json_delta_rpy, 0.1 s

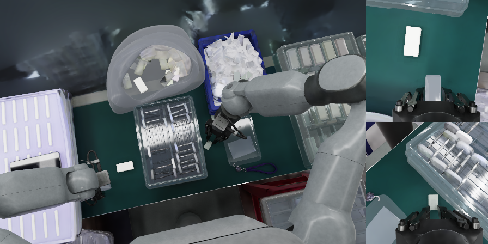R 317 -140 11, -25 24 -94, 70 71 0, 18. L 240 277 22, 0 0 -100, -99 -12 0, 37. Camera 171 -5 1231, 19 -4 -98, -21 -98 0

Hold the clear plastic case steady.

{"right": {"grip": 0.12}, "left": {"grip": 0.21}}
